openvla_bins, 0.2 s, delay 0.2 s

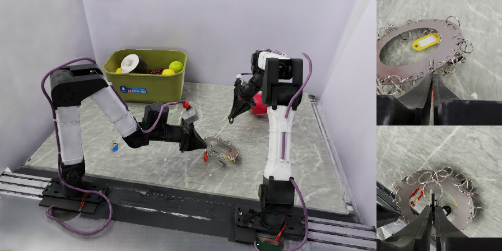R 172 -44 1009, -58 64 51, 82 43 38, 4. L 54 65 898, 97 9 21, 12 61 -78, 2. Camera 705, 0 -78 -62

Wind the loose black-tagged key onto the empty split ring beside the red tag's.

130 127 133 128 129 123 0 128 128 128 128 128 128 0
